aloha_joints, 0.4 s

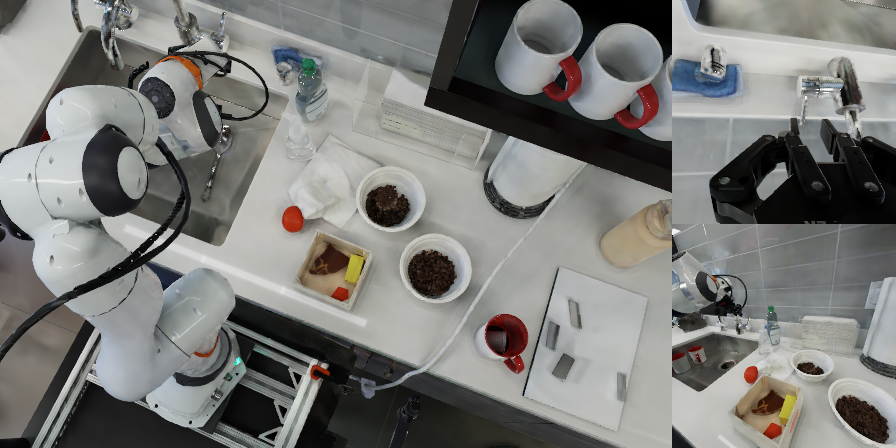R joints 69 22 -46 -142 -10 203 31, 583 257 177, 69 19 -70, -21 98 6, 27. Camera -8 -307 1401, 27 12 -96, 41 -91 0
[1.203, 0.383, -0.807, -2.477, -0.177, 3.548, 0.534, 0.32]

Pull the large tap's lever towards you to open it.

[1.022, 0.437, -0.667, -2.311, -0.251, 3.485, 0.560, 0.32]
